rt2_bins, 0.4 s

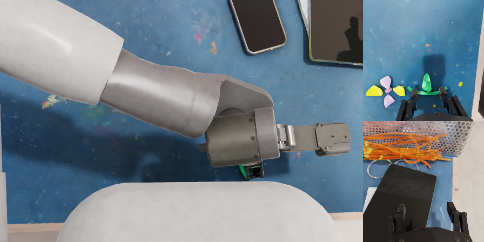R 474 -324 112, 79 23 -57, 27 -96 -1, 72. L 200 -73 43, 1 -17 -99, -99 -11 1, 39. Camera 125 10 858, 15 5 -99, 2 -100 -4

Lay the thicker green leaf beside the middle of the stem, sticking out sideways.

0 128 128 128 128 128 128 0 128 128 130 128 128 128 111
